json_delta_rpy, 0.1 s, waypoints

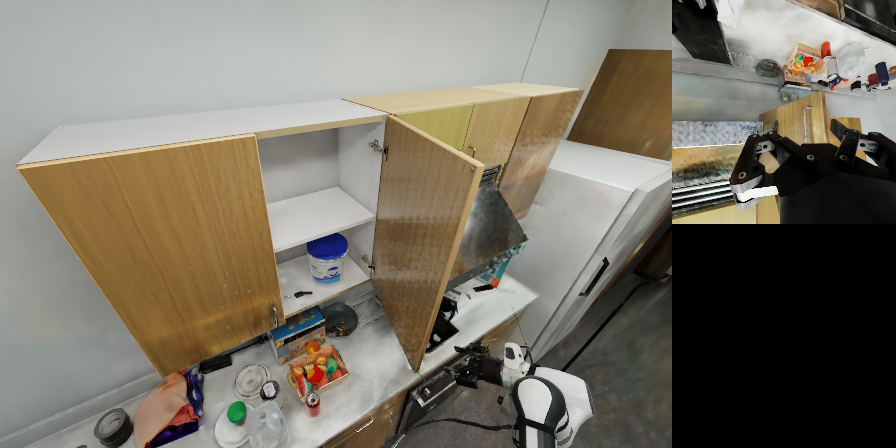R 459 -431 582, 65 57 -50, -66 75 0, 88. Camera 19 14 1455, 82 -12 -56, -14 -99 0

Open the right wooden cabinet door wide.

{"arm": {"position": {"x": -1.7, "y": 0.2, "z": 0.4}, "rotation": {"roll": -0.1, "pitch": 0.4, "yaw": 0.2}}}
